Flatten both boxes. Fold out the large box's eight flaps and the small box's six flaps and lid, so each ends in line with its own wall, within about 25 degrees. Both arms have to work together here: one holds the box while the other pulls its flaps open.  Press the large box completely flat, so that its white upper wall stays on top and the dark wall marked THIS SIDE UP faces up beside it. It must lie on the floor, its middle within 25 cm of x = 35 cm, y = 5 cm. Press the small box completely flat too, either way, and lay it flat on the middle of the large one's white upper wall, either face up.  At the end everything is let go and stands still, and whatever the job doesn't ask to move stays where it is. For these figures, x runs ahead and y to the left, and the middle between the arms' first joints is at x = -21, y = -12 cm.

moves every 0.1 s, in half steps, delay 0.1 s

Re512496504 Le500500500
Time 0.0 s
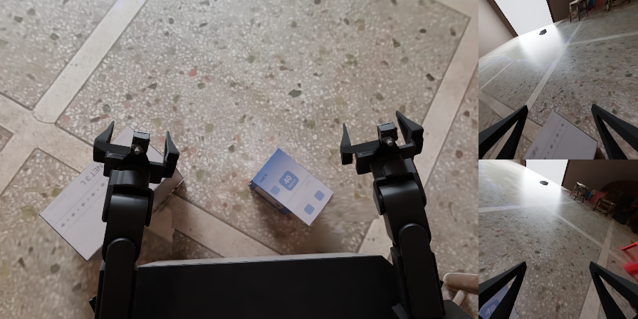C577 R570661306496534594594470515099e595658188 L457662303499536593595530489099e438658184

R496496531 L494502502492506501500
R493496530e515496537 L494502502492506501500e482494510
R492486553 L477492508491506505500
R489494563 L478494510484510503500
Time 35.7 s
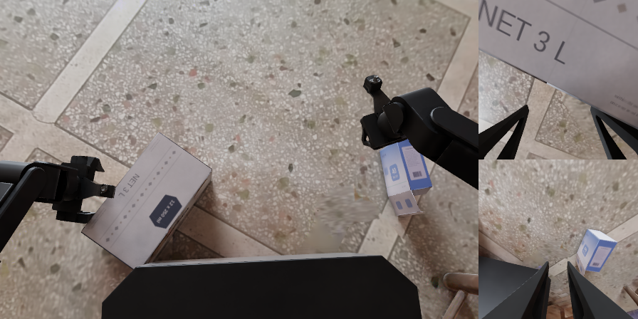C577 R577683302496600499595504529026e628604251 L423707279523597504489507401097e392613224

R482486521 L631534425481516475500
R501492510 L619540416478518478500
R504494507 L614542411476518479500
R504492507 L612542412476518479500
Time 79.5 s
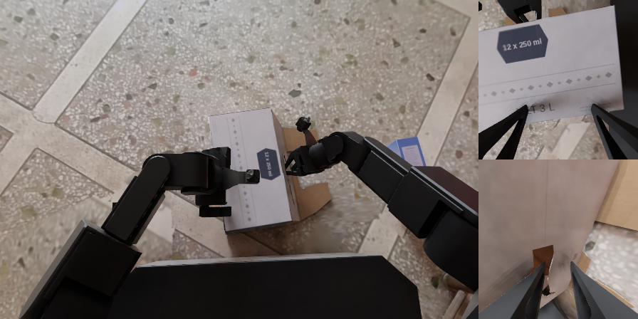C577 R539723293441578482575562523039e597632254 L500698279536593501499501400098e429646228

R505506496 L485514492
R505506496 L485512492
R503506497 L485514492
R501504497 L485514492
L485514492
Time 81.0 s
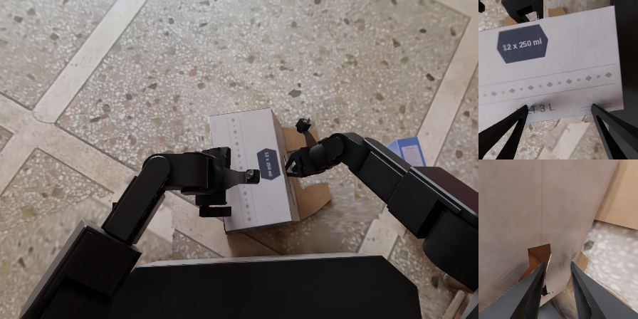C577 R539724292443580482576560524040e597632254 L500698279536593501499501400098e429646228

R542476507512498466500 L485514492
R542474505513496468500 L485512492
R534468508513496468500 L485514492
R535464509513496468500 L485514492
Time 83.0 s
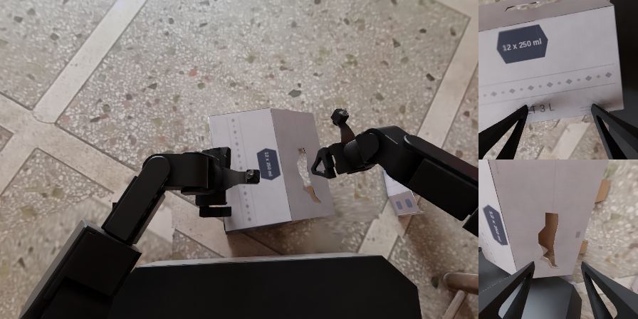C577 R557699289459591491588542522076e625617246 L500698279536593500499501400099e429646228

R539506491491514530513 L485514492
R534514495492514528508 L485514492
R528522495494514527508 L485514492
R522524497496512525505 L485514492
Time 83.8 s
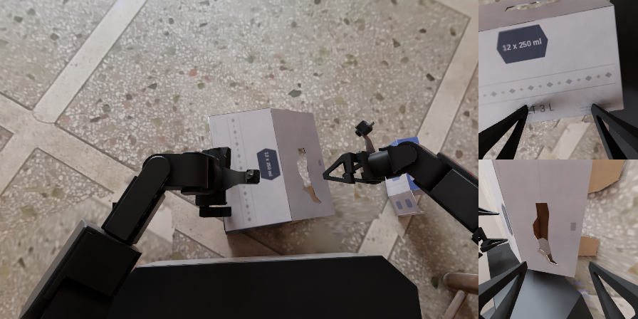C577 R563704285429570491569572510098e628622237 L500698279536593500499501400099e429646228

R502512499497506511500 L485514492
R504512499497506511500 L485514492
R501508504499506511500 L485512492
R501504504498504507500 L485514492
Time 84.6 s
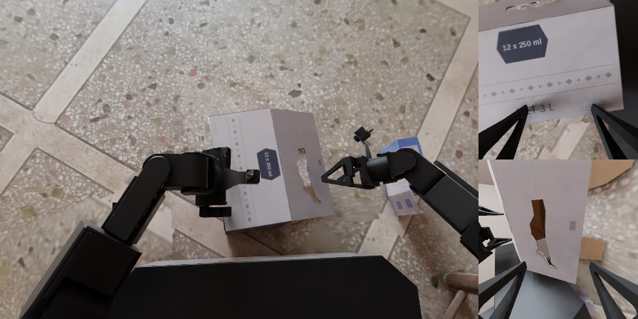C577 R562708284422562491562578506099e625626236 L500698279536593500499501400099e429646228

R502496506 L485512492
R501496504 L485512492
R501498504 L485512492
R499498503 L485514492
L485514492
L485514492
L485512492
L485512492
R477518501 L485512492
R453536499 L485512492
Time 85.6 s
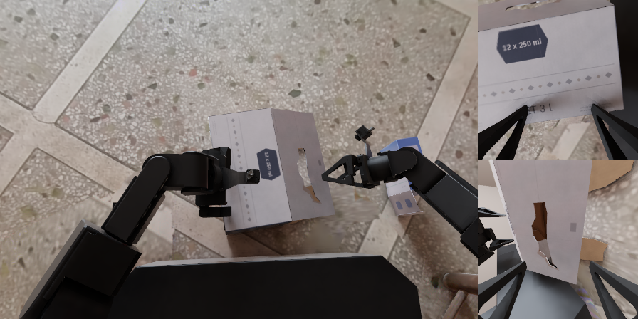C577 R562708285422562492562579506099e624627236 L500698279536593500499501400099e429646228

R456530496 L485514492
R461528490 L485514492
R469534489 L485512494
R475528487 L485514492
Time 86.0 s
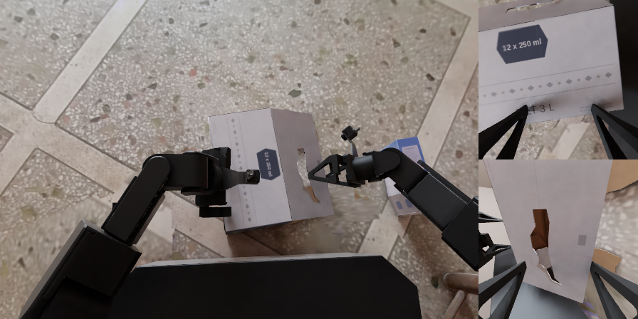C577 R554713287421562494561579506100e619631238 L500698279536593500499501400099e429646228

R480516484 L485514492
R504490486 L485512494
R506466487 L485512494
R512438492 L485512494
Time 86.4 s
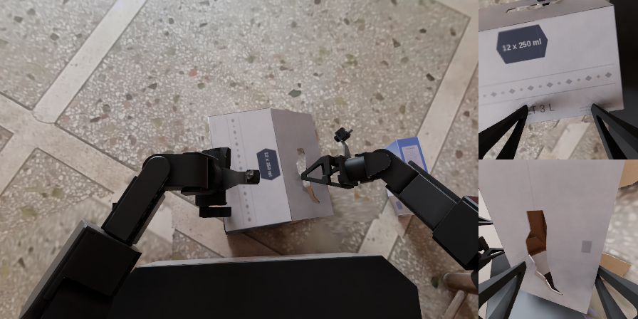C577 R552713286422562493562578504100e618631239 L500698279536593500499501400099e429646228

R516418497 L485512494
R506406498503496503500 L485512494
R499398503506494504500 L485512494
R484384508506494506500 L485512494
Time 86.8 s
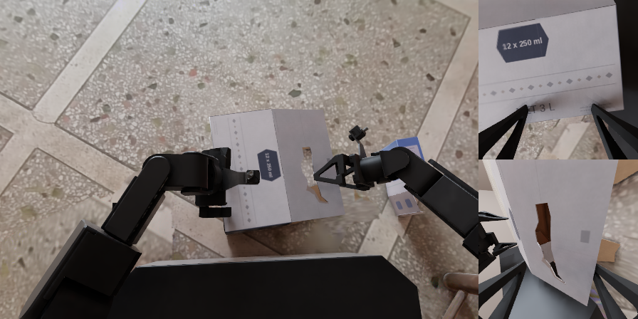C577 R558702283424564492564576502100e627624235 L500698279536593500499501400099e429646228

R475380508506496506500 L485512494
R456376500509492508492 L485512494
R448380496508494504492 L485512494
R439390493505496503485 L485512494
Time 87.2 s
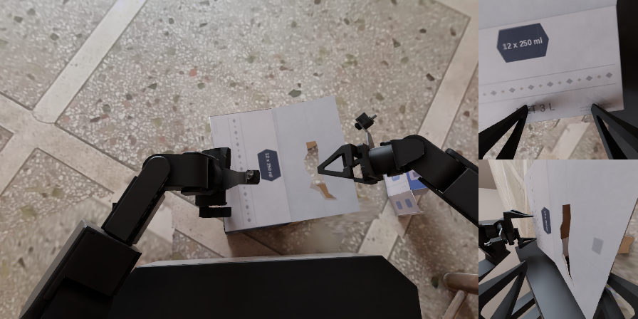C577 R552681283423563492563577502092e634616235 L500698279536593500499501400099e429646228

R423394492508494504485 L485512494
R416422488506494506485 L485512494
R413448487506494506485 L485512494
R416466488504494505485 L485512494
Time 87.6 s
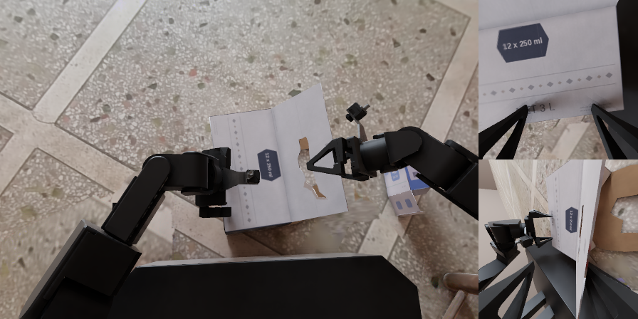C577 R541669283423564493564577503071e634614237 L500698279536593500499501400099e429646228

R418472487504494505485e461532523 L485512494
R423478490505496503490e459534522 L485512494
R447482492504498505495 L485512494
R475490489 L485512494
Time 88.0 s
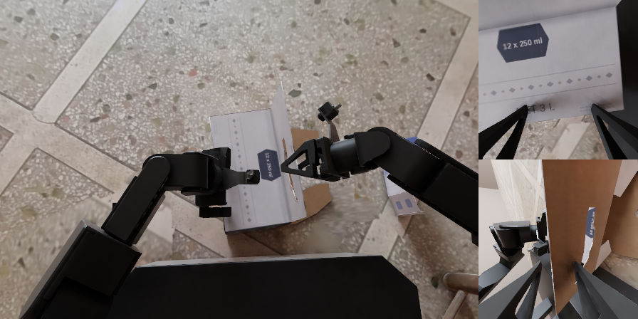C577 R527665281422563493562578505051e627618242 L500698279536593500499501400099e429646228

R527502504501498502500 L485512494
R559510514499496504500 L485512494
R584520525498500501500 L485512494
R595530531496504499500 L485512494
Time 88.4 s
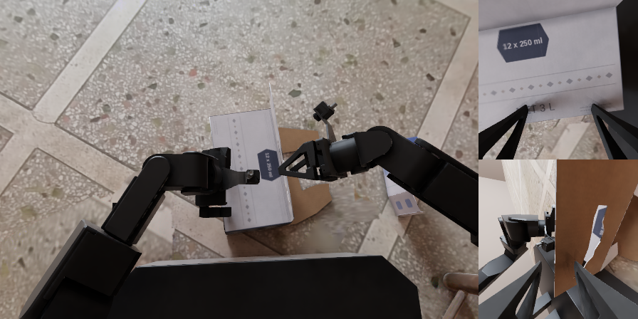C577 R529663281420558489557581510051e628618241 L500698279536593500499501400099e429646228

R585522526497502503500 L485512494
R580522526 L485512494
R580524524496502501500 L485512494
R577522521497498505500e511504477 L485512494
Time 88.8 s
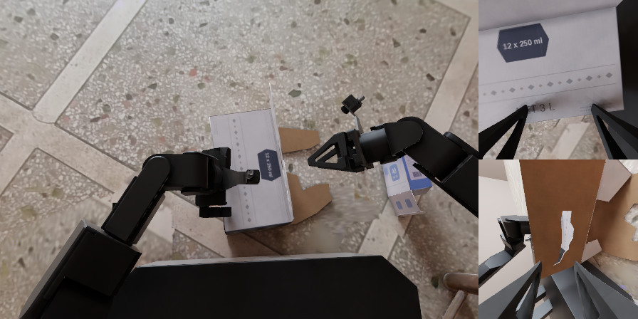C577 R543666285418555486554583510051e633616237 L500698279536593500499501400099e429646228

R565530518506496506500e504514480 L485512494
R551532513515492508500 L485514494
R535538503522488508507 L485512494
R525542500524486509507 L485512494
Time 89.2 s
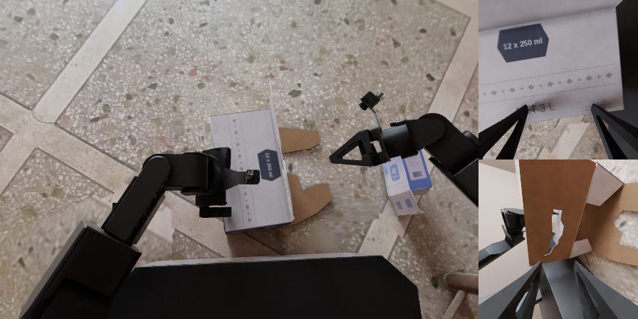C577 R553669287415550484546586523052e633617234 L500698279536593500499501400099e429646228

R510548492522484509508 L485512494
R501550491523484511505 L485512494
R497548491523484511507 L485512494
R497548492522484509505 L485512494
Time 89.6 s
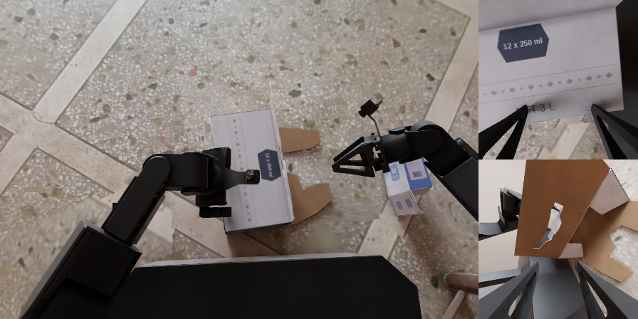C577 R554676286413545481533582546061e629623234 L500698279536593500499501400099e429646228

R496542493523484511507 L484512495
R496542493522486509505 L485512494
R497542492522486509507 L485512494
R497540492523484511505 L485512494
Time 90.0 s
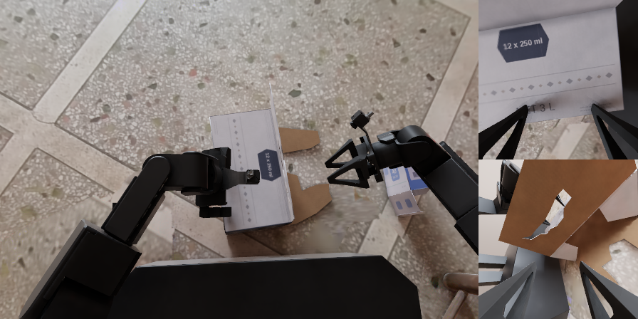C577 R553683283412541476517574566069e622629237 L500698279536593500499501400099e429646228

R495540497523486511507 L485512494
R494538500525486511505 L485512494
R492526507523490507507 L485512494
R497514518513498506505 L485514494
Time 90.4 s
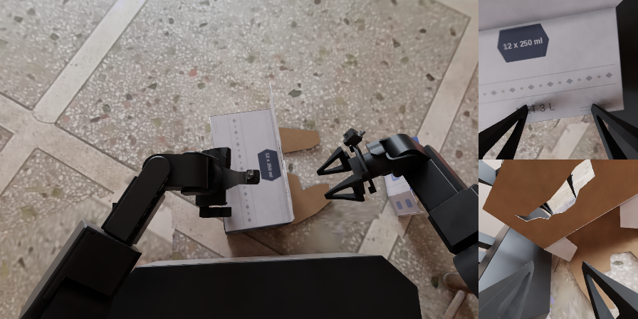C577 R551691278413539470500561579077e613634240 L500698279536593500499501400099e429646228

R497510511516494516500e505426578 L485512494
R505528496525478513505e497420592 L485512494
R521522506537472515505e488422590 L485512494
R531522504543468515507e482436573 L485512494
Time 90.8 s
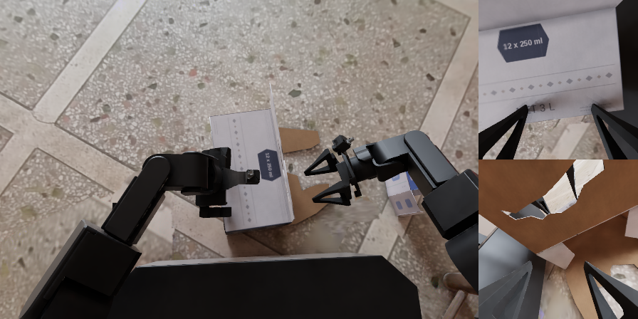C577 R546698279411536473495552585084e609630248 L500698279536593500499501400099e429646228

R520518489542462520505e478458554 L484512495
R505518477534462514507 L484512495
R494528477528470509505 L485512494
R489522485525478511507 L485512494
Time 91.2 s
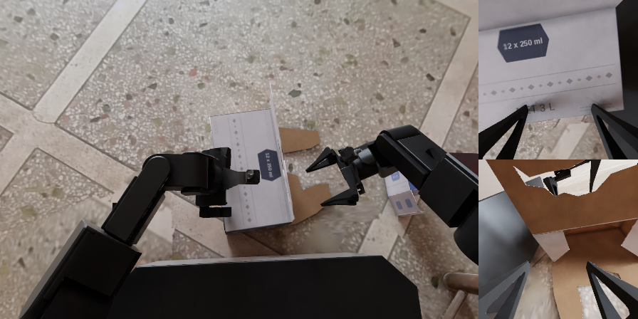C577 R550702278413534465473527593090e606624256 L500698279536593500499501400099e429646228

R487522485520482508505 L485512494
R490518489515486508500 L484512495
R496514489507490502500 L484512495
R496514489505492503500 L485512494
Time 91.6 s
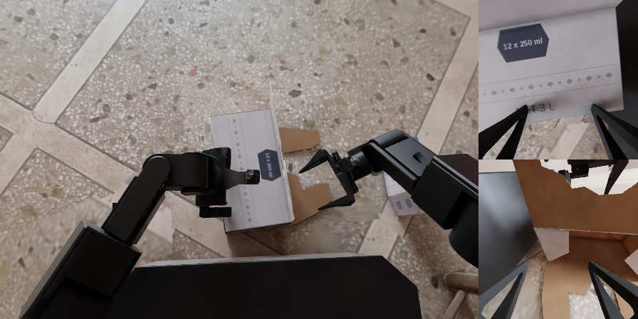C577 R547705277415534460461511592096e603625257 L500698279536593500499501400099e429646228

R499516490509490503500 L484512495
R499522485511490503500 L484512495
R497520484510490505500 L484512495
R497518484507492502500e487502504 L484512495
